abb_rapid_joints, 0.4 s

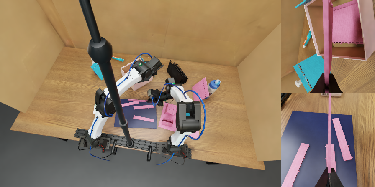R joints 7 98 62 -53 -53 -91, 278 -80 127, -9 80 -60, 99 12 2, 2. L joints -43 125 131 -76 -36 32, 427 -2 242, 61 25 -76, -70 -28 -65, 5. Camera -126 -47 1003, 46 2 -89, 8 -100 1
T_ROB_R: MoveAbsJ [7.4,98.0,61.6,-52.9,-53.5,-90.5], vmax, fine, tool0;
T_ROB_R: g_MoveTo 2.5;
T_ROB_L: MoveAbsJ [-42.5,124.8,130.7,-76.0,-36.4,31.6], vmax, fine, tool0;
T_ROB_L: g_MoveTo 4.6;

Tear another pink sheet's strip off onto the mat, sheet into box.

T_ROB_R: MoveAbsJ [16.8,98.3,57.5,-45.2,-48.7,-81.3], vmax, fine, tool0;
T_ROB_R: g_MoveTo 0.0;
T_ROB_L: MoveAbsJ [-43.9,133.3,131.3,-69.8,-53.0,20.2], vmax, fine, tool0;
T_ROB_L: g_MoveTo 0.0;
